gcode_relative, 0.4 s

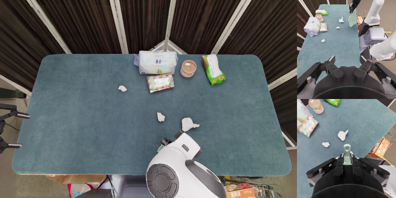R 286 -154 187, 27 -27 -92, -71 -71 0, 20. L 325 378 319, 1 -56 -83, -100 -3 0, 85. Camera 234 -36 850, 37 0 -93, 2 -100 0

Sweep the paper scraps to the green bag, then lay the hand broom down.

T1 G91 G1 X11.5 Y-9.3 Z-24.2 A0.3 B0.2 C1.1 S0.0
